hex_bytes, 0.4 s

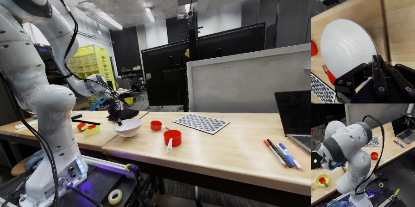R -265 277 735, 36 89 -26, -73 45 52, 6. Camera 337, -3 23 97, 99 13 0

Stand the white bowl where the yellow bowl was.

7F87F67F78057F87FF85E
